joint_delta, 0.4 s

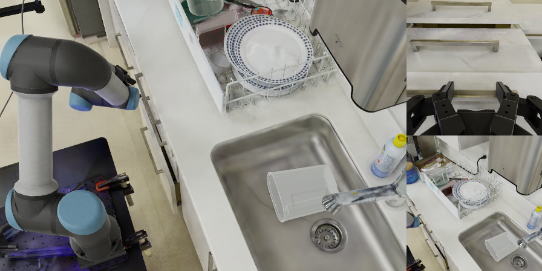R joints -119 -50 116 -174 -118 237, 270 525 -112, 54 0 -84, 0 100 0, 60. Camera 132 -587 1419, 17 47 -86, 94 -34 0

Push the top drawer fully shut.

R495502495498501495501
